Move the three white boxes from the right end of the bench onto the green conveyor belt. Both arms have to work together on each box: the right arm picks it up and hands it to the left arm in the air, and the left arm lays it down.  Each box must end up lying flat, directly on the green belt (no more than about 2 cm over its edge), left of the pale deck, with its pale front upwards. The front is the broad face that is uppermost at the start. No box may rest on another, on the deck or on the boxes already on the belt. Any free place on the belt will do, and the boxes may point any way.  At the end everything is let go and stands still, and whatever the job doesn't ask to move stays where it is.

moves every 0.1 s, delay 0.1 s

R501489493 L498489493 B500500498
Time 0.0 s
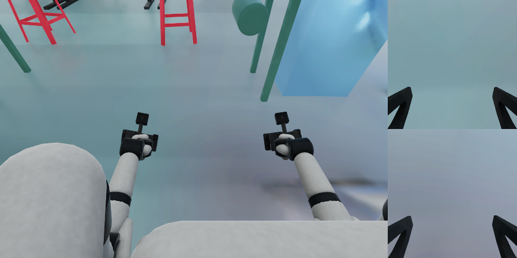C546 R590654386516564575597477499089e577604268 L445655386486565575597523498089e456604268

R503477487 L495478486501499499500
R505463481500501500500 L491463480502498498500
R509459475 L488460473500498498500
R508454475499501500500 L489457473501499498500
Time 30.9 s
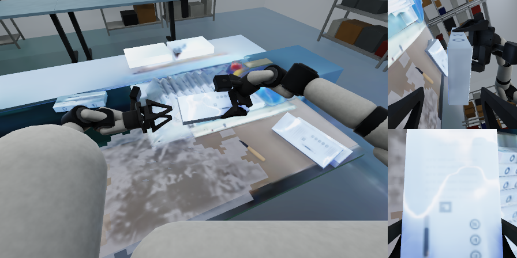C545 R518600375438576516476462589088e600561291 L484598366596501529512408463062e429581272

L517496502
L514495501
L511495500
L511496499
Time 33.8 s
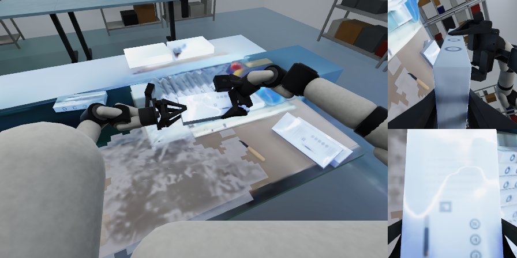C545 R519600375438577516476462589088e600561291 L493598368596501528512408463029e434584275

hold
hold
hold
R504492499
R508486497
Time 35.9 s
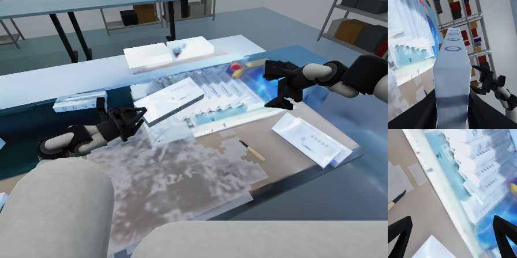C545 R560591379458574552517450585090e619547273 L459596363573499568518404479029e434595251

R534515499502515499500 L471501502497486496490
R530513498502513498500 L472498503498487498490
R530516495501513498500 L475500502498488497490
R532516494503515498500 L471500503498485496490e517510494
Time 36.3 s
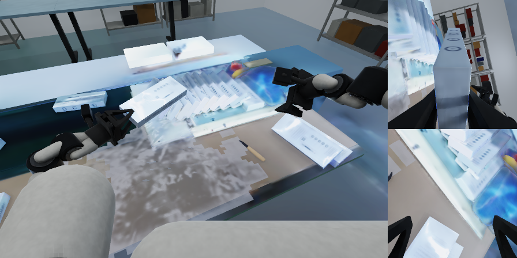C545 R570594379468572562531446578090e620546269 L450597364561498579517403485029e437598247

R529516494502513498500 L473500503498487497490e516509496
R527519490501513498500 L477501503498488496490
R529519489502515498500 L474500504498486496490
R526518489501512498500 L475500503498487497490
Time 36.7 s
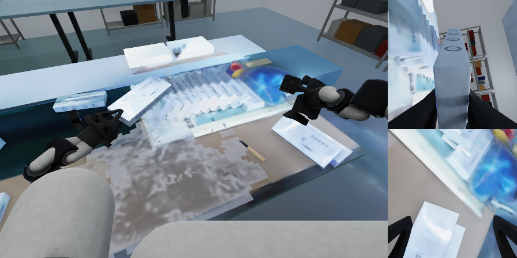C545 R580600377480569569543442570090e622546266 L441598365547499588515402491029e442601246

R524521484501512499500 L478501502498489497490
R525520481503514498500 L476501503497487497490
R524523480501513498500 L474501504497487497490
R520525476500511498500 L478501503498488497490
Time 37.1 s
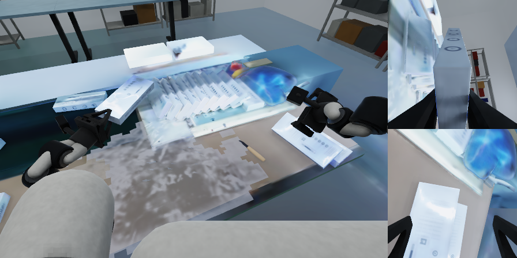C545 R590608371496566575555439557090e623546262 L430600367529502596513401498029e446603245

R517524473501511498500 L478502504498488497490
R516526470501511498500 L476502504497487497490
R511519479500507499500 L485501502498492498490
R507516479500505499500 L481500503498490498490
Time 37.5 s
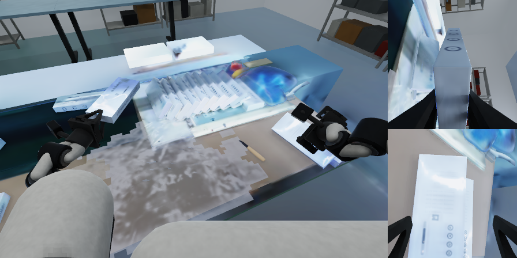C545 R595615363506565576561437548090e624546260 L423602368516504599509400503029e449604246

R506518473501507499500 L474502506497485498490
R505515478500505499500 L479502505497488498490
R503522476497503499500e500530476 L481503505497488498490
R499528475493501501500e498521483 L474506507496484497490
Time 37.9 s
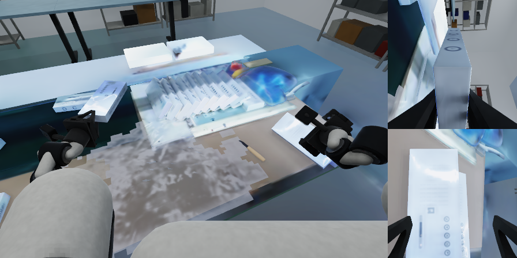C545 R597616358512560579562433541090e624552255 L414604370498508600505401508029e453605248

R500516487495501501500 L473509508495482496490
R501502498 L477510508495484496490e503498510
L485508504496490497490e496497504
Re496515490 L488509503495491498490
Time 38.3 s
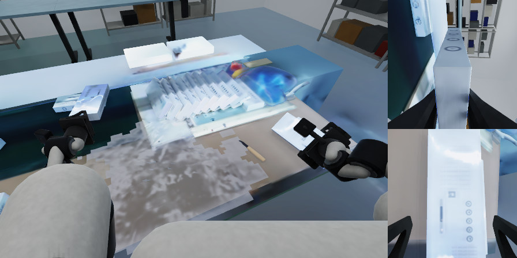C545 R597621355512564576564436543090e624557251 L406607372479514597499401514029e454606252

Re495520487 L485509503495490498490
R500501498 L489509503495492498490
R499504495 L489507501496493498490
Re495515490 L492503501497496500490
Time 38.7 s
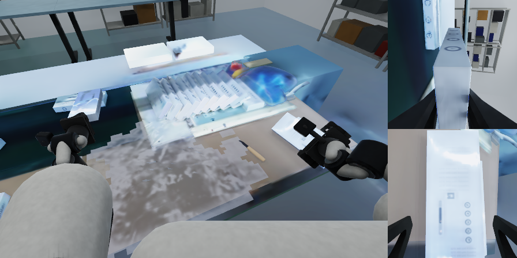C545 R597621355512564576564436543090e623562248 L401611373467521592493402519029e448603250

Re493519488 L494503501498497500490
L494505501498496499490
L493507501497495498490e487491502
R502497501 L493506501496495499490e484489502
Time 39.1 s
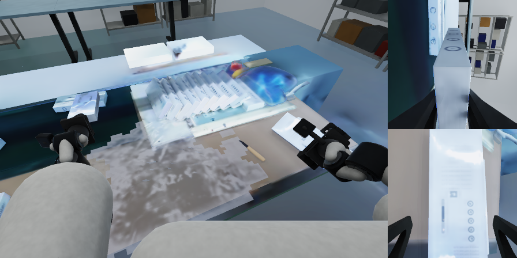C545 R597621355512564576564436543090e622565246 L400612374463523590491403521029e445602251

R501498500e494513492 L492503502497495499490
Re495512493 L493500501498496499490
L496500500
L497500499
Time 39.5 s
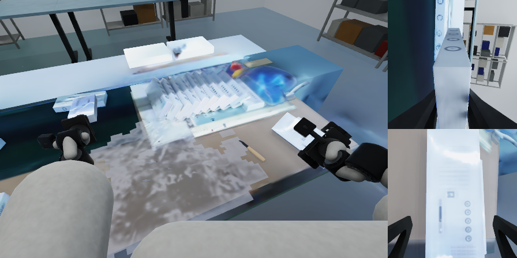C545 R597621355512564576564436543090e621568245 L398614374459526587488403523029e441599251

R501498501 L497500499
R501498501 L498500499
L498500500
L498500500
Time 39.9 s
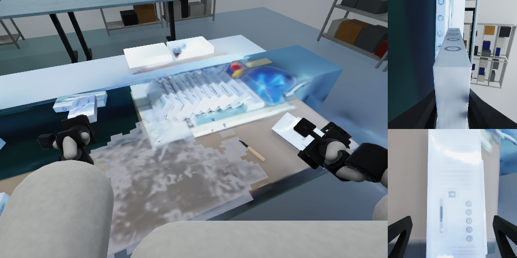C545 R597621355512564576563436544090e621568245 L398614374459526587488403523029e440599251

L499498500
hold
hold
hold
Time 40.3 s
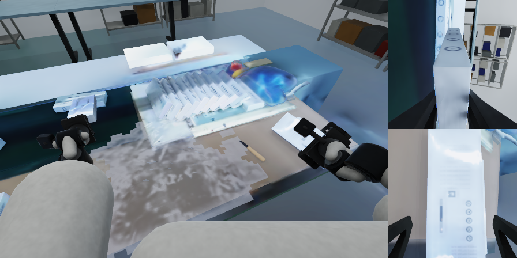C545 R597621355512564576563436544090e620569245 L398614374458526587488404524029e440599252

hold
R500506508502499498500 L499509501498501499490
R501513516504499497500 L498518502495502498490
R504510521507500494500 L499520503494502498490
R504500525510500491500e486522509 L500512504495501498490
R504500519507500495500e487521503 L501505504498501499535
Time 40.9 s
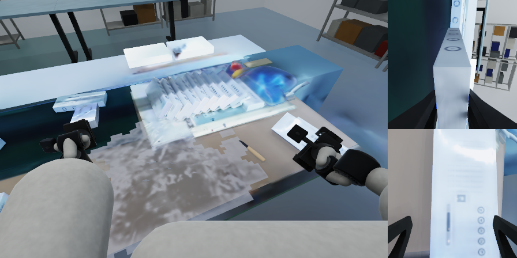C545 R598627361517558580556428540090e618572248 L398623375461535585485406531029e438597253

R505508509 L499502502500500501535
R505506504 L500510499497500499526
R504499504 L501515497494500498507
R502495505e496505498 L502517496492500497500
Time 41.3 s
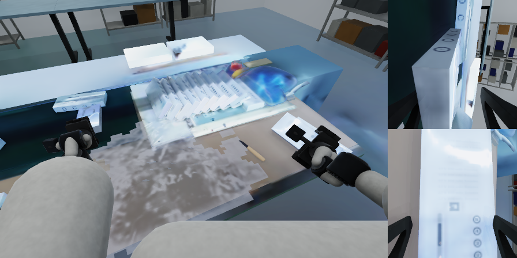C545 R599630363518557580557427539090e615576249 L398626375462538584483408534063e435594254

R504495504e496506497 L500517495492500497500
R504495503 L500514492493500498500
R502499501499500502500 L502511490494500498500
R503499502497500505500 L507505482496500499500
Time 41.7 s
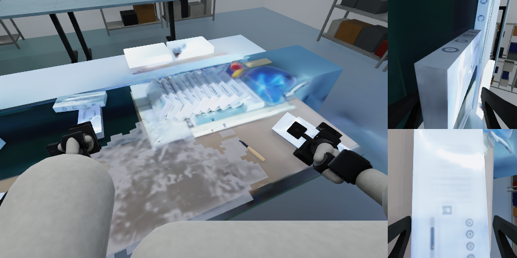C545 R600628364517557580557428539090e615577248 L398632373463547580480412543063e430590252

R504499503495500507500 L512500476
R505500503494500508500e500492503 L511491471504504502500e505503463
R505497505496500508500 L506484474509507503500
R504499504497500506500 L507489478508507503500
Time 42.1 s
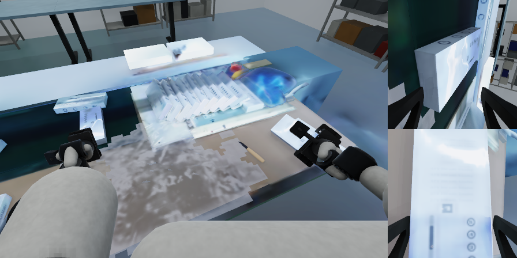C546 R602635362511565575565438544090e614580246 L400630364466540585485408537063e429595243

R503499503498500504500 L507493484505506502500e514510476
R503499503499500503500 L504489489505505502500e517511483
R503499503499500503500 L500488492505503501500
R503498503499500503500 L504492494503504501500
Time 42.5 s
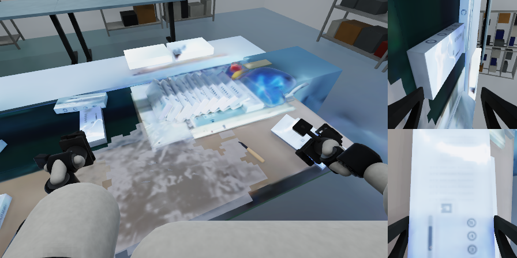C546 R602636362508568573568443546090e614580247 L402626360471533590490406532063e432598235

R502498503 L501494494502503501500
R502497503500500502500 L502493495503502500500e514508495
R502497503 L502492496503502500500e517510496
R502498503500500502500 L502495495502502500500
